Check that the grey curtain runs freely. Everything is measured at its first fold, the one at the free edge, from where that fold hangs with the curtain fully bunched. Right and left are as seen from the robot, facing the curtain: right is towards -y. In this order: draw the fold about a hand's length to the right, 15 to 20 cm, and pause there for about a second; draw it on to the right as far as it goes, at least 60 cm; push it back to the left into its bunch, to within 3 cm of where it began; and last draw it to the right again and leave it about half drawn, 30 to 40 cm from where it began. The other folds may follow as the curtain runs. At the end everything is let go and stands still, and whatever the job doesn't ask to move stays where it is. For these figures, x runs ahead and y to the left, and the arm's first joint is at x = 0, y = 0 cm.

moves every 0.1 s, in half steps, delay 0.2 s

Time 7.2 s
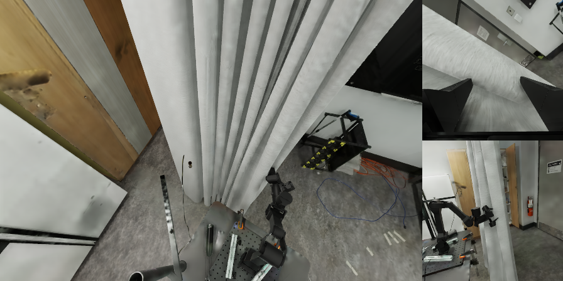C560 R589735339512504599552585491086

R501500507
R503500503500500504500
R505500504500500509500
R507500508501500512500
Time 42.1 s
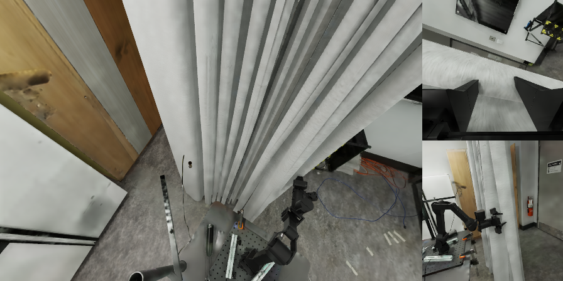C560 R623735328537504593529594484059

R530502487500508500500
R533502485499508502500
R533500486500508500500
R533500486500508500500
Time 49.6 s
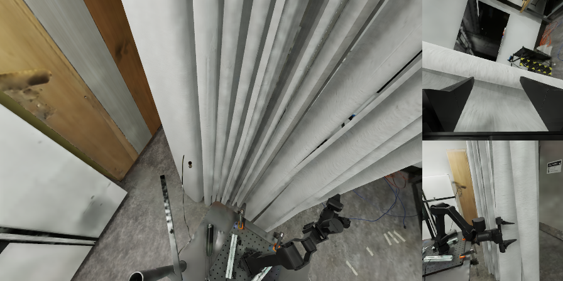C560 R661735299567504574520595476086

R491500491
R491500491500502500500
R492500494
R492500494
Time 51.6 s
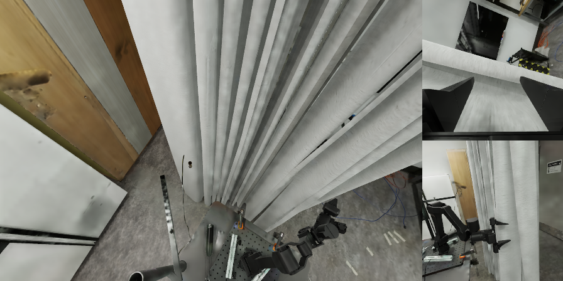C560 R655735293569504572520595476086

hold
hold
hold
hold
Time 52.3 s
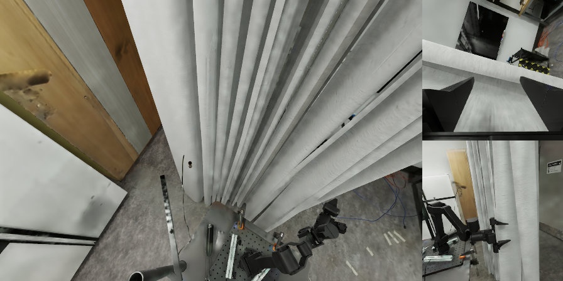C560 R655735293569504572520595476086

done
